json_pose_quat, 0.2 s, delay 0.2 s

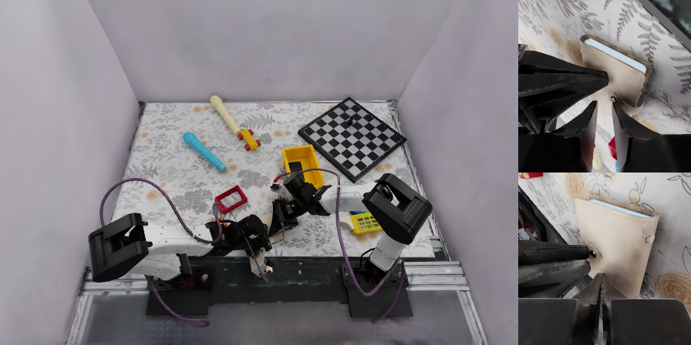R 141 16 29, -12 72 -69, 23 -65 -72, 0. L 145 41 39, 26 -59 -77, -31 70 -64, 18. Camera -195 54 953, 53 0 -85, -1 -100 -1
{"right": {"position": [0.141, 0.016, 0.029], "rotation": [0.396, -0.909, -0.131, 0.007], "gripper": 0.000}, "left": {"position": [0.145, 0.041, 0.039], "rotation": [0.072, -0.193, 0.920, -0.335], "gripper": 0.018}}

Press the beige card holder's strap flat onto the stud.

{"right": {"position": [0.139, 0.013, 0.025], "rotation": [0.384, -0.914, -0.130, 0.012]}, "left": {"position": [0.147, 0.038, 0.042], "rotation": [0.074, -0.192, 0.916, -0.343]}}
